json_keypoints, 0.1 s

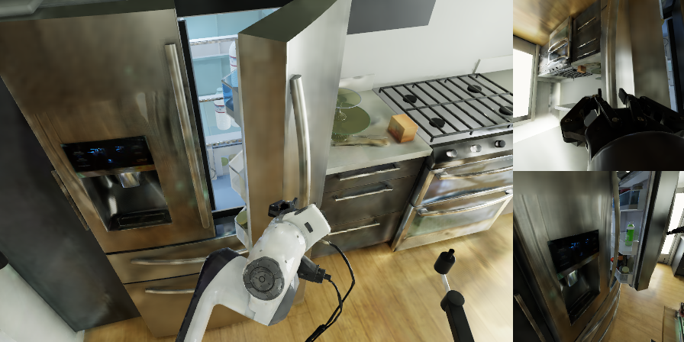R 265 -306 689, 78 -46 -43, 51 86 2, 45. Camera -268 -109 1322, 73 -11 -68, -17 -99 -2
{"arm": {"points": [171.7, -251.6, 740.1, 248.8, -334.4, 688.5, 282.1, -278.3, 689.5]}}

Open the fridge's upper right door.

{"arm": {"points": [152.0, -196.6, 761.8, 227.2, -280.4, 711.0, 259.0, -231.7, 711.1]}}
